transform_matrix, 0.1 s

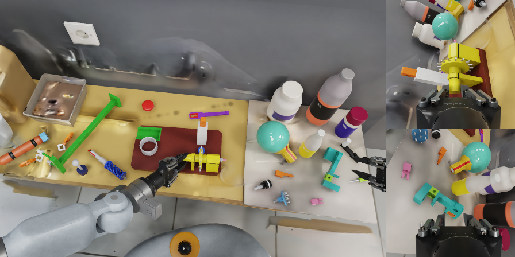R 293 -565 110, 64 24 -73, 76 -7 65, 38. L 449 -66 76, 52 -76 -40, -48 12 -87, 24. Camera 84 -4 991, 45 -10 -89, -23 -97 0
right matrix: -0.104 0.760 0.642 0.293 0.969 -0.069 0.238 -0.565 0.225 0.646 -0.729 0.110; gripper: 0.038
left matrix: -0.705 -0.482 0.521 0.449 -0.643 0.123 -0.756 -0.066 0.300 -0.868 -0.396 0.076; gripper: 0.024

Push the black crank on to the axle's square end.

right matrix: 0.025 0.769 0.639 0.284 0.946 -0.225 0.234 -0.593 0.323 0.598 -0.733 0.100
left matrix: -0.707 -0.486 0.514 0.448 -0.638 0.125 -0.760 -0.071 0.305 -0.865 -0.398 0.074; gripper: 0.000
